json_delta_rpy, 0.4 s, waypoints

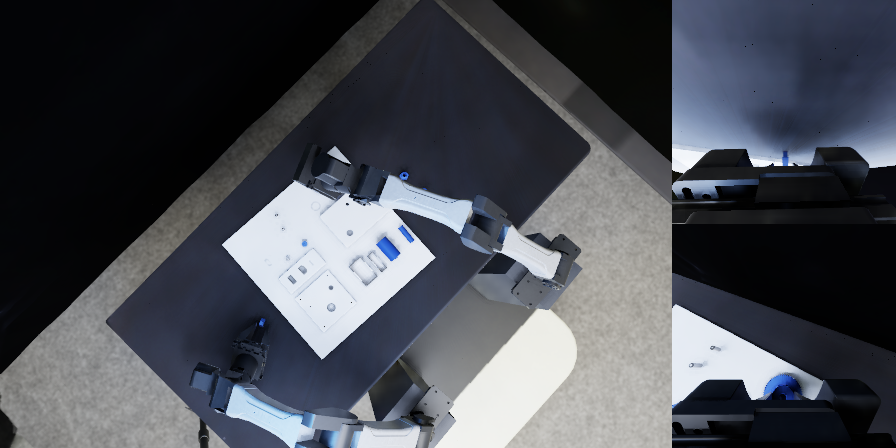R 572 -51 34, 58 20 -79, 33 -94 0, 30. L 450 321 30, 18 -49 -85, 92 40 -4, 28. Camera 402 99 1428, 5 -6 -100, -75 -66 0

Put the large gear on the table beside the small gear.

{"right": {"position": {"x": 0.1, "y": 0.1, "z": 0.0}, "grip": 0.26}, "left": {"position": {"x": 14.8, "y": 3.9, "z": 51.9}, "rotation": {"roll": 3.1, "pitch": -2.2, "yaw": -1.5}, "grip": 0.45}}
